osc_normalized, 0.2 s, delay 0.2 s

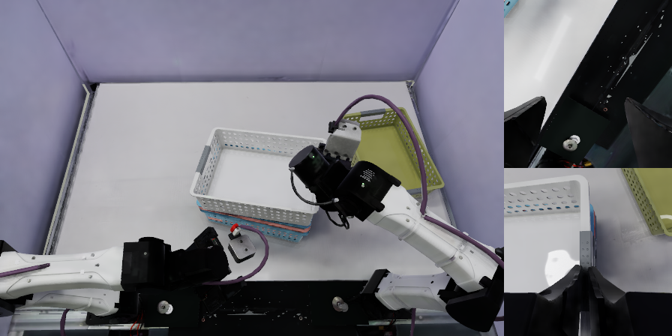R 242 -162 255, 77 -15 -62, -24 -97 -7, 8. L 45 76 142, 28 -49 -82, -85 -52 2, 85. Camera -156 8 963, 51 -1 -86, -2 -100 1

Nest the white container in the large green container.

[0.001, -0.001, -0.003, -0.003, -0.001, -0.002, 1.00, 0.000, 0.000, 0.000, 0.000, 0.000, 0.000, -1.00]
